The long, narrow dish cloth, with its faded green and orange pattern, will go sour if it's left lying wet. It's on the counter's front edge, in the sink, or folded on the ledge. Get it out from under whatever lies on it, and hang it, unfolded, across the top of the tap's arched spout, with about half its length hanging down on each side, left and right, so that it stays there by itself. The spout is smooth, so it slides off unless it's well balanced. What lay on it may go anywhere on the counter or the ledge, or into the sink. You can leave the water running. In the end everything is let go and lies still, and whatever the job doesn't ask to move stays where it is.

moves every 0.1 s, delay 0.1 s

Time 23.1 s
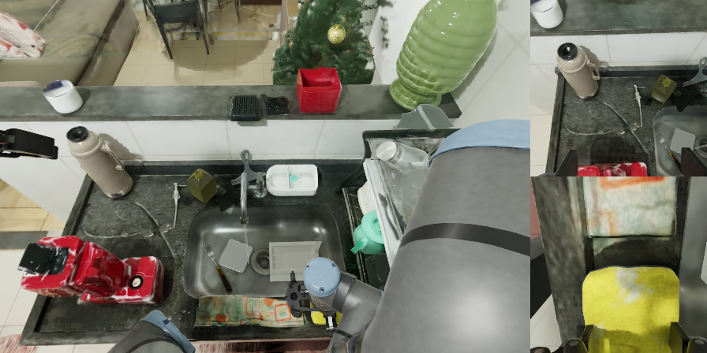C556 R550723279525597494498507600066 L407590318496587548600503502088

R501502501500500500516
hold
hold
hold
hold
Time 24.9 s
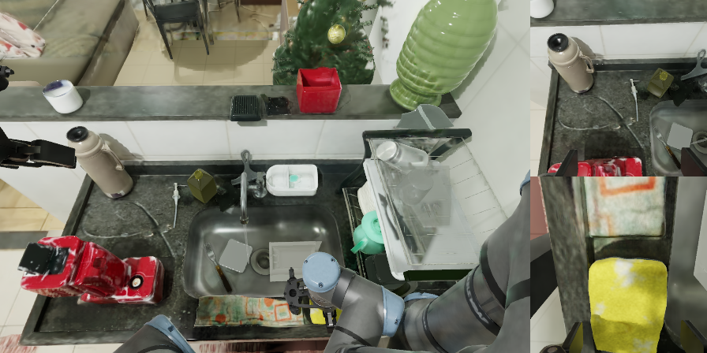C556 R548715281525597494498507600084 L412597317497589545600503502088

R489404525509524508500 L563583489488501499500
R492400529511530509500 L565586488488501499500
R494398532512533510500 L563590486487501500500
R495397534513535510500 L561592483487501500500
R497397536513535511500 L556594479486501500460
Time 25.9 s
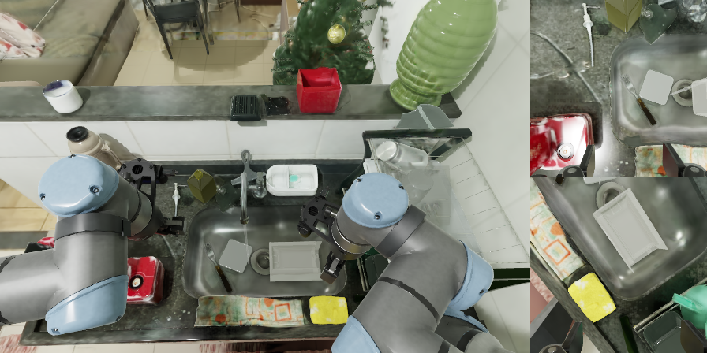C556 R544657300506600508557490582084 L446650307499598520600502500055

R532404537514537511500 L520601454487501500486
R539406536513537511500 L515600451487501499487
R546409535513536511500 L512600449487501499495
R551411535513536511500 L511600448487501499500
R551418532513533510500 L509593451487501499500
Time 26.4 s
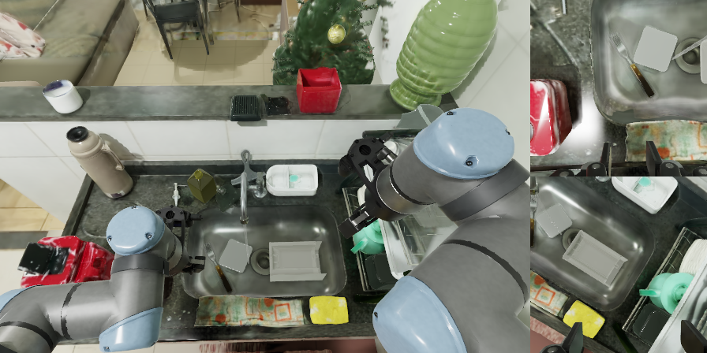C556 R553628311500598521584489553084 L452681294499600507600501498034

R549424530512531509500 L508587453488501500500
R540439524509525507500 L507570461490501500500
R533451519507520506500 L505556468492501500500
R522468513505513504500 L504537478495500500500
R513481508503508503500 L502522486
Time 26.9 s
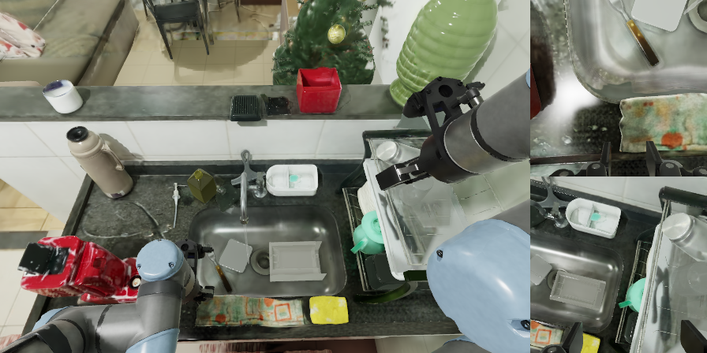C556 R566607319499595532597493524084 L454705281500600495600500497034

R507490504502504501500 L501512492
R503495502 L501506496
R501498501 L500503498
hold
hold
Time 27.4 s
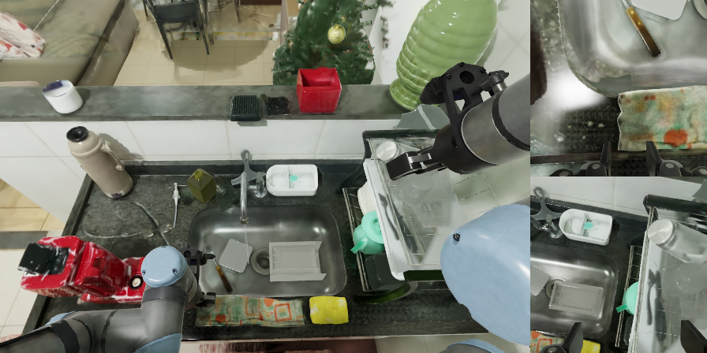C556 R569603320499594534598494519084 L454709279500600493600500498034

hold
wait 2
L499510500500501500500
L498521500500502500500
L497532500500503500500
L496539500500503500500
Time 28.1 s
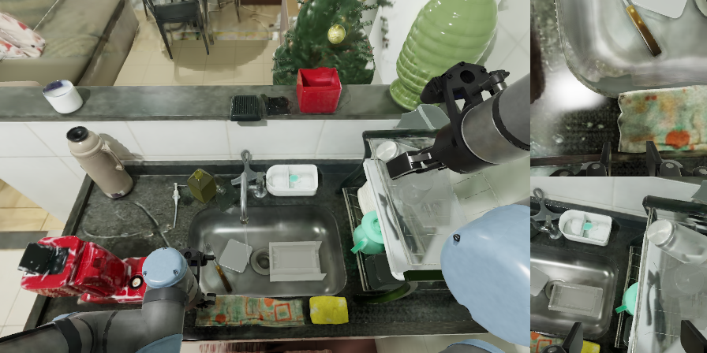C556 R569603320499594535598494519084 L454711279500600493600500497034

L497537499
L498534499
L499529498
L499525498
L499518499500501500466
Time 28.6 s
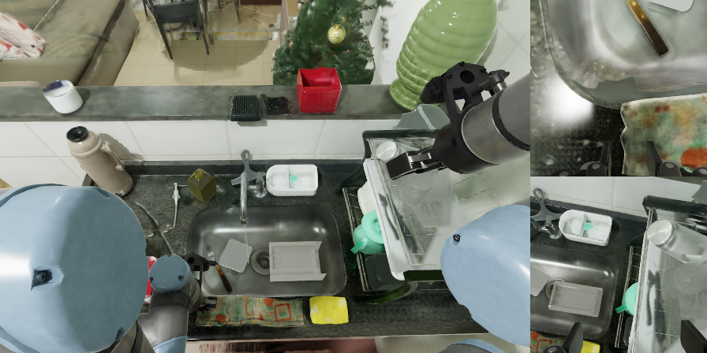C556 R569603320499594535598494519084 L453722279500600493600500495034

L499512499500500500466
L500507500500500500466
L500503500
L500502499500500500477
L501499499500500500483
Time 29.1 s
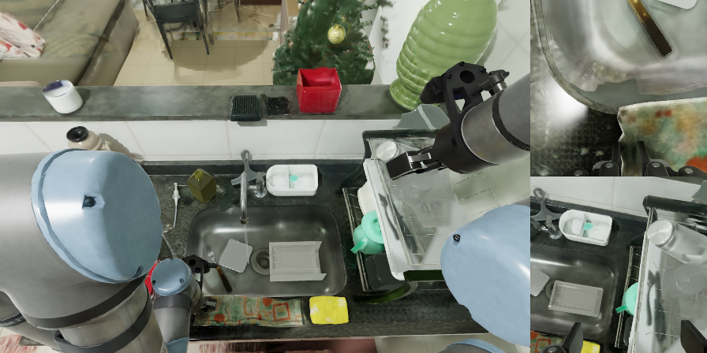C556 R569603320499594535598494519084 L453725279499600494600500494014

L501499498500500500490
L501499499500500500490
L501499499500500500490
hold
hold
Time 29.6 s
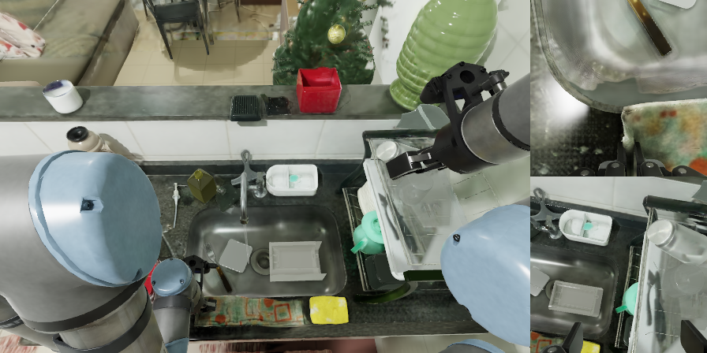C556 R569603320499594534598494519084 L453725278499600494600500494010

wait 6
L501489501
L503478501
L505457502
L508439503500499500491
L511421505
